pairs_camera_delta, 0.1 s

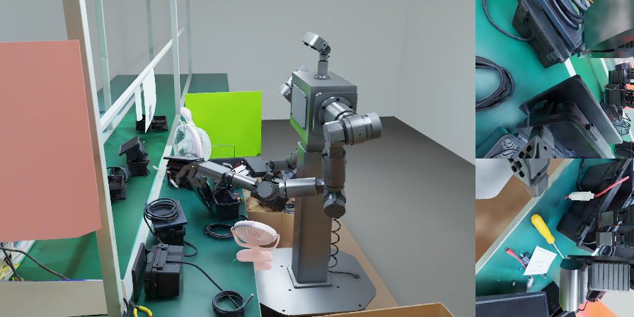R 23 135 2049, -42 87 24, 89 35 29, 87, tips -59 -45 148, -87 -147 147, -61 -162 144, -6 -90 64. L -153 120 1860, -26 83 50, -97 -22 -14, 101, tips -61 59 143, -81 169 130, -62 199 127, -11 105 33. Camera 906, 0 -94 -34

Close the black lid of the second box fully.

R: position x=+1 y=+2 z=+0 rotation rx=-0.1 ry=-0.1 rz=-0.1 grip=-1 thumb thumb_x=+0 thumb_y=-1 thumb_z=+0 index index_x=+0 index_y=+1 index_z=+0 middle middle_x=+0 middle_y=+0 middle_z=+0 ring ring_x=+0 ring_y=+0 ring_z=+0 | L: position x=+4 y=+9 z=+0 rotation rx=-1.0 ry=+4.4 rz=-7.8 grip=+4 thumb thumb_x=-1 thumb_y=+0 thumb_z=+0 index index_x=+0 index_y=+0 index_z=+0 middle middle_x=+0 middle_y=+0 middle_z=+0 ring ring_x=+0 ring_y=+0 ring_z=+0
